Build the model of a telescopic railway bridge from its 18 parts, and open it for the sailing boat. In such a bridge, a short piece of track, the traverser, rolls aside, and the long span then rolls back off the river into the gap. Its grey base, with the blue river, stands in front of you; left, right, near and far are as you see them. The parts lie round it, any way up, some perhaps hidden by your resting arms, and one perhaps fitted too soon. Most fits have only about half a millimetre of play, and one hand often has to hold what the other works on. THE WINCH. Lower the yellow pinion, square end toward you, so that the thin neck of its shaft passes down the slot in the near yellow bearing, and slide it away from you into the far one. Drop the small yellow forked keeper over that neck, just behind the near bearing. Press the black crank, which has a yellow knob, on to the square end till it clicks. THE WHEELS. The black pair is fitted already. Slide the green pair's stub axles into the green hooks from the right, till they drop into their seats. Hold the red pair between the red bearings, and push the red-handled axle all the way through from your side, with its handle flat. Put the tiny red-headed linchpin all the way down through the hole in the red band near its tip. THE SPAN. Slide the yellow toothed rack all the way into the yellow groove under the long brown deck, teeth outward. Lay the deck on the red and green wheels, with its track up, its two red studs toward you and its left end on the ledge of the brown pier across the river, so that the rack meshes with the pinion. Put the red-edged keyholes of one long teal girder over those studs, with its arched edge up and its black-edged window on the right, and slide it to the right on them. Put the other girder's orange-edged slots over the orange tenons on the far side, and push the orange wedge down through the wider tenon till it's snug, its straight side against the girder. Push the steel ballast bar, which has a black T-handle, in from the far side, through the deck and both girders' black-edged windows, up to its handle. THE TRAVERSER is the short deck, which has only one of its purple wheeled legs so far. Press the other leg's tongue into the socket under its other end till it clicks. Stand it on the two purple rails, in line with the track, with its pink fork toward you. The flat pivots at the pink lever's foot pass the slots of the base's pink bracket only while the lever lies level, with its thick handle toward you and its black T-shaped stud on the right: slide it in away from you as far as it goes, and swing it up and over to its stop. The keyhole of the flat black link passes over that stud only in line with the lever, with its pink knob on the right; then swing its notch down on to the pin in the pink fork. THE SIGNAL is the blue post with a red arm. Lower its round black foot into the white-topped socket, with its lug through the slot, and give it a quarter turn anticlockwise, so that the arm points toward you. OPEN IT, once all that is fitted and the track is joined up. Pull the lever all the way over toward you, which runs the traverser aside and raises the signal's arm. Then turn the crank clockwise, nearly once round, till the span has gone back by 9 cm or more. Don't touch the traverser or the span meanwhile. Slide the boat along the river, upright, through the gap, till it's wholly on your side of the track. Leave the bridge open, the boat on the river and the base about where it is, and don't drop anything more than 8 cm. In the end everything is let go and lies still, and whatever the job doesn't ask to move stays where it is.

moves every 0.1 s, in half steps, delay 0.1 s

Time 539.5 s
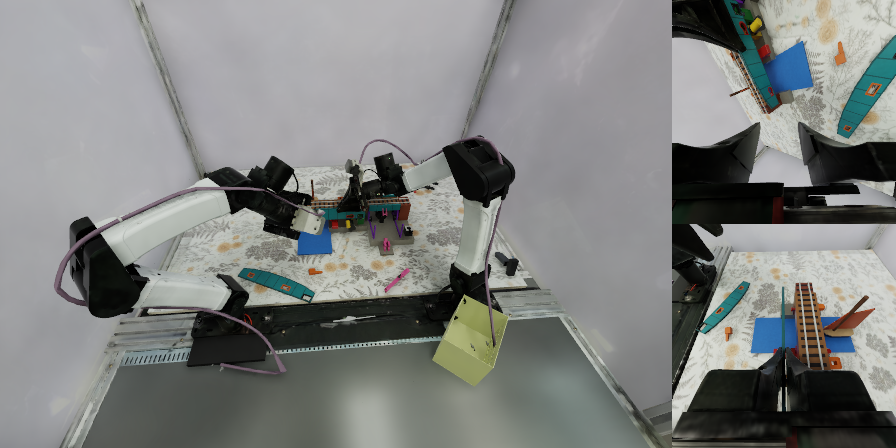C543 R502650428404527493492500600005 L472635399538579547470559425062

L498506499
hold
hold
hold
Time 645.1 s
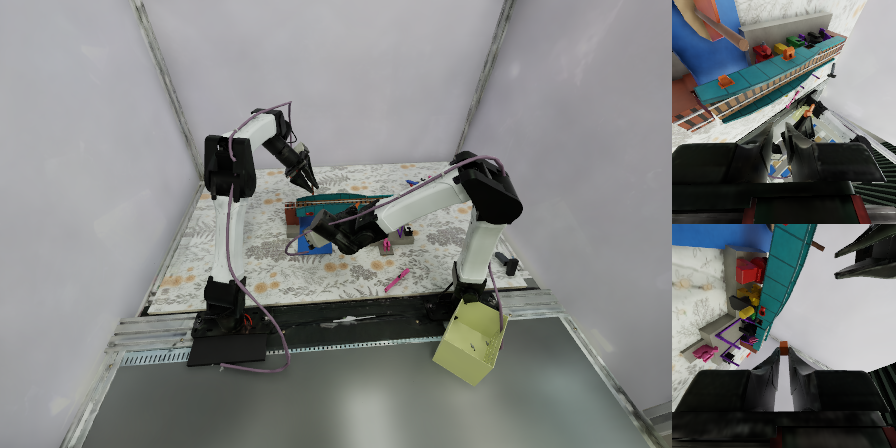C543 R513639415490538592465412533012 L484638438566575494575435511021

R488496529480520554490 L468532512489498491500
R489502528478522553490 L482524506492500493500
R488502526478522553490 L494518500494502492500
R486502525478522553490 L498516499495502493500
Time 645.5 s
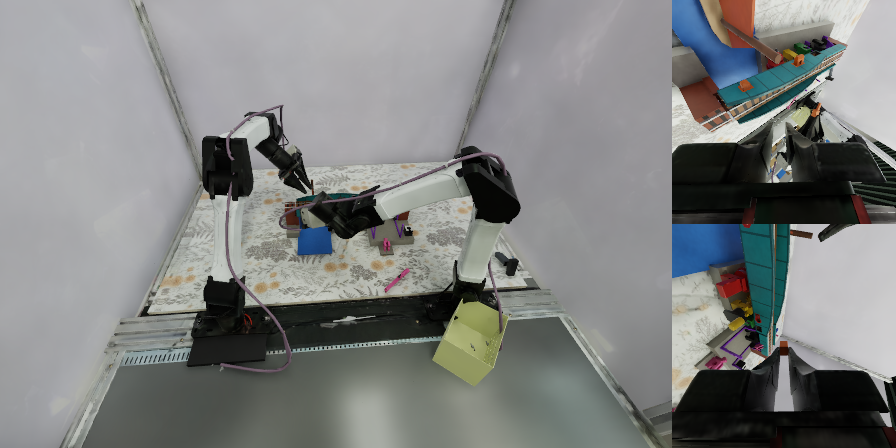C543 R512635421491542590492409541012 L480640440567574494574434514021

R486506525480522551490 L498516499494502495500
R485510527478522550490 L498518499494502495500
R482510527478524550490 L498518496494502495500
R480512530477526549490 L498518499494502495500
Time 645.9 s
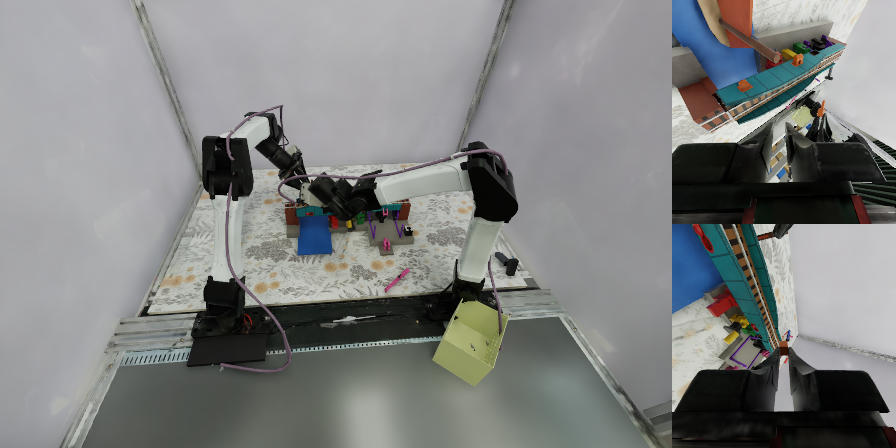C543 R512631426491545589520414546012 L481640440568573494573433513021

R480518530477526549490 L497516497494502498500
R481524531475526544490 L497514497494502498500
R483524533475528544490 L498508496
R481522534474530543490 L500500494
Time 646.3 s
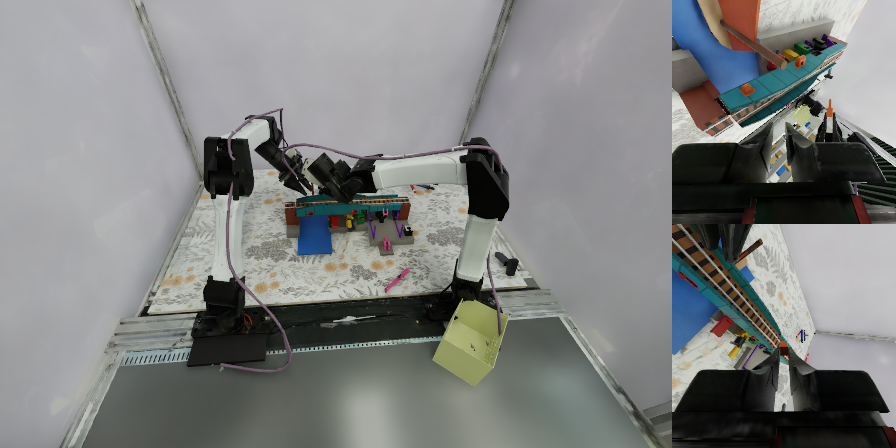C543 R510629432492550586545425548012 L480642441569572492572432514021

R480524536474530543490 L501496496
R482526537472532542490 L500496497
R483530538470532541490
R482534540469532539490
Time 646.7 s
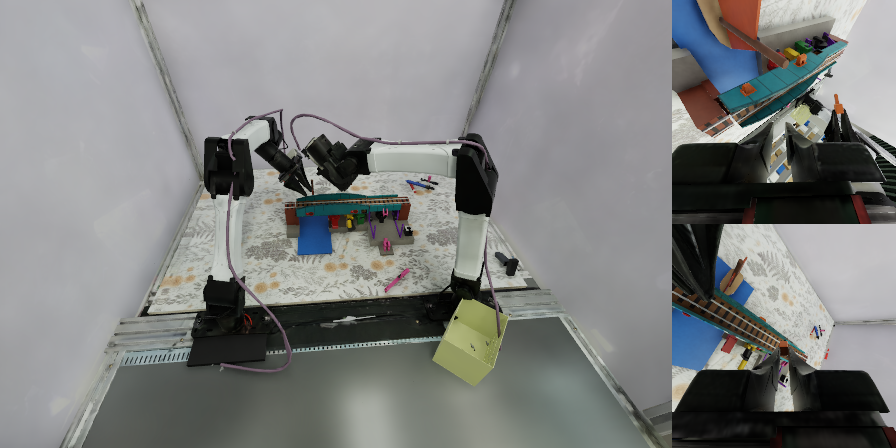C543 R509627439495556583567441544012 L480642440570571491572432514021

R483538541467534538490
R485544539464534535490
R486548538463534534490
R487554534460534531490
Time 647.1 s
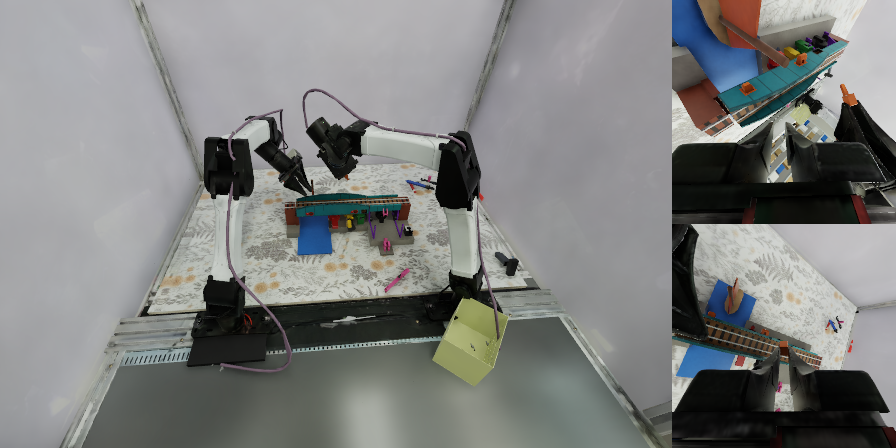C543 R508627448498564577584459536012 L480642440570571491572432515021

R491558529458532530490
R490562523457532532490
R494566516456532530490
R495566509454532529490
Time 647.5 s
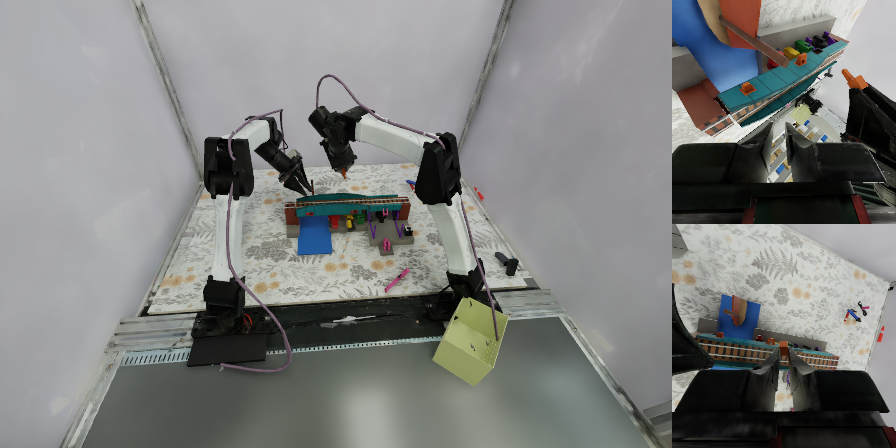C543 R507630455499574567594478525012 L480642440570571491572432515021

R492566503455532528490
R492558493463524521490
R493558484466520518490
R494556476469516515490
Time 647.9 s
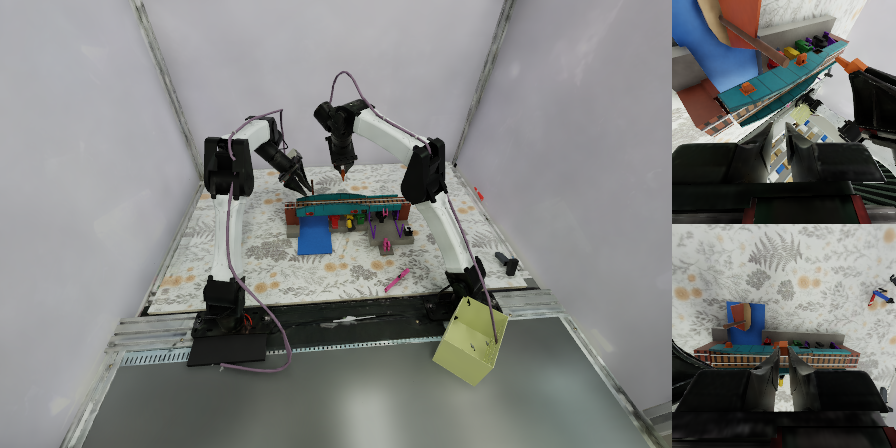C543 R508634458499583556599492514012 L480642440570571491572432515021

R490546484474514515490
R488546487480510511490
R488546487486506507490
R486548483489502504490
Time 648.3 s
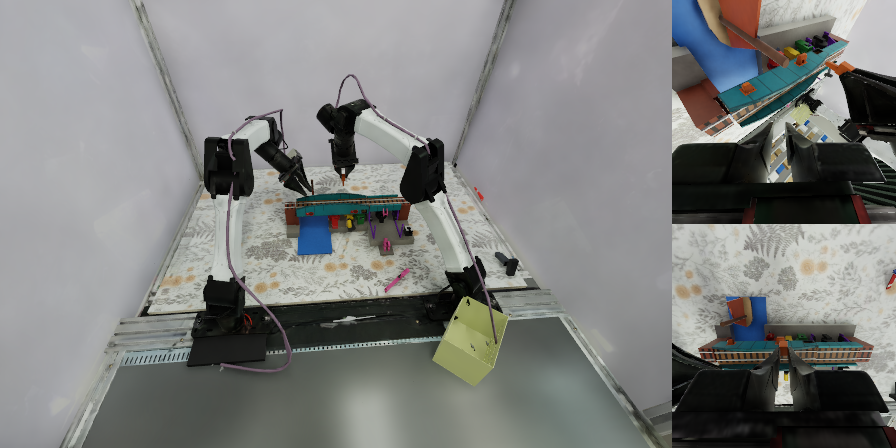C543 R508636456497586551600498508012 L480642440570571491572432515021

R487544484490500502490
R485520493495500506490
R482500500501500511490
R482496500501500511490
